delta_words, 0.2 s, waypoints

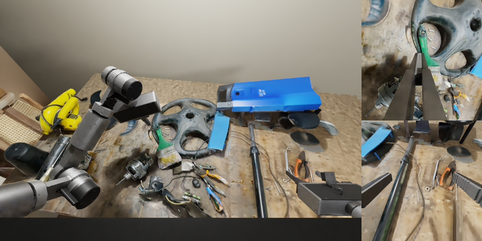R 413 558 250, 3 63 77, 100 -2 -2, 92. L -141 553 476, 14 95 29, 96 -20 18, 0. Base. Camera 731, 0 75 66, 100 1 0

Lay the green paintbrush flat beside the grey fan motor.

R right 0 L right 1 down 4 tipaway 0 open 40
